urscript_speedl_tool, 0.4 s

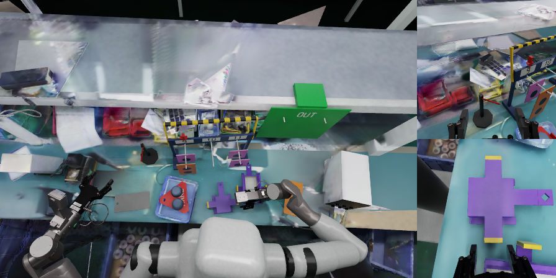R 187 1144 148, -47 88 -6, -11 1 99, 45. L -389 826 189, 39 26 89, 92 -3 -39, 70. Camera 1222, 2 92 39, 100 -2 0

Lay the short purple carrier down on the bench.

speedl(in_tool([-0.013, 0.007, 0.063, 0.00, 0.00, 0.00]), a=5) # right
rq_move(89) # right
speedl(in_tool([0.000, 0.000, 0.000, 0.00, 0.00, 0.00]), a=5) # left
rq_move(0) # left
